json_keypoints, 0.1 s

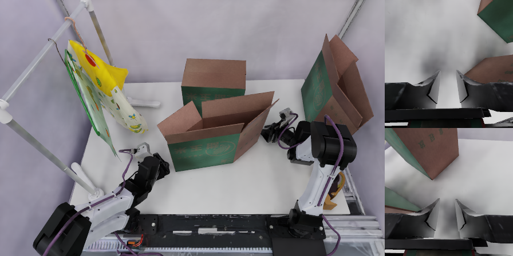R 424 -245 28, 75 62 -21, 58 -78 -23, 39. L 234 207 35, 81 -6 -58, 22 -89 41, 39. Camera -147 24 953, 53 5 -85, 3 -100 -5
{"right": {"points": [334.0, -320.3, 53.0, 407.1, -222.3, 34.6, 441.7, -268.7, 21.0]}, "left": {"points": [136.7, 214.2, 104.3, 240.7, 180.6, 46.8, 227.8, 232.6, 22.9]}}

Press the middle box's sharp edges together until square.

{"right": {"points": [332.3, -316.0, 53.6, 404.8, -217.5, 35.4, 439.9, -264.0, 21.8]}, "left": {"points": [137.1, 209.4, 104.4, 241.7, 176.5, 47.3, 228.4, 228.7, 23.4]}}
